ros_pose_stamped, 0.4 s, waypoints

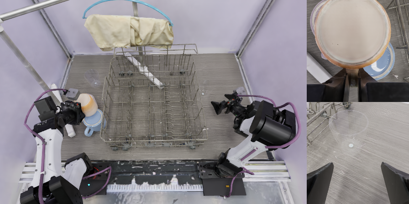R 345 -354 77, 87 47 -15, 47 -88 2, 88. L 242 344 126, 72 -19 -67, -24 -97 2, 12. Camera -112 -6 856, 50 1 -87, -1 -100 -1
right_pose: {position: {x: 0.3454, y: -0.3537, z: 0.0775}, orientation: {x: -0.732, y: -0.193, z: -0.636, w: 0.152}}
right_gripper: {position: 0.0875}
left_pose: {position: {x: 0.2416, y: 0.3442, z: 0.1264}, orientation: {x: 0.906, y: -0.107, z: 0.405, w: 0.056}}
left_gripper: {position: 0.0125}

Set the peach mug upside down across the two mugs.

right_pose: {position: {x: 0.3455, y: -0.3539, z: 0.0774}, orientation: {x: -0.732, y: -0.193, z: -0.636, w: 0.152}}
right_gripper: {position: 0.0886}
left_pose: {position: {x: 0.2426, y: 0.3451, z: 0.1244}, orientation: {x: 0.906, y: -0.110, z: 0.405, w: 0.050}}
left_gripper: {position: 0.0000}
